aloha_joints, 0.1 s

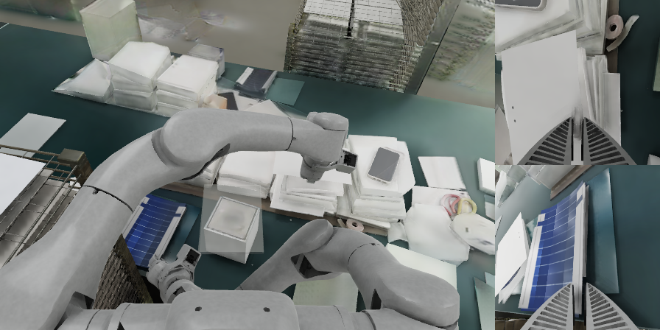R joints -29 1 -126 -105 118 72 -55, 374 233 28, 64 42 -65, -19 -73 -66, 14. L joints -18 -20 109 -63 -48 60 -35, 561 -221 203, 41 -10 -91, -88 23 -42, 12. Camera -109 -4 982, 67 -3 -74, -1 -100 3
[-0.311, -0.342, 1.899, -1.097, -0.840, 1.054, -0.607, 0.10, -0.504, 0.010, -2.193, -1.837, 2.057, 1.248, -0.956, 0.12]

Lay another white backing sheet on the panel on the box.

[-0.311, -0.342, 1.899, -1.097, -0.840, 1.054, -0.607, 0.04, -0.514, -0.014, -2.189, -1.853, 2.059, 1.253, -0.932, 0.11]
